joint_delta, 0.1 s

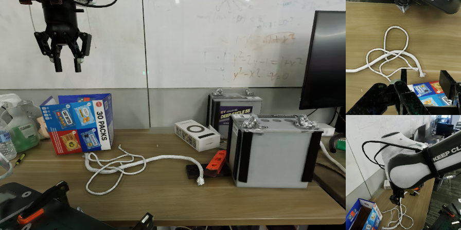R joints 15 -18 17 -140 7 120 0, 354 240 381, -6 0 -100, -46 89 3, 51. Camera 11 -261 424, 84 43 -33, 45 -89 -2

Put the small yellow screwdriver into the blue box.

R513542532510497544535499
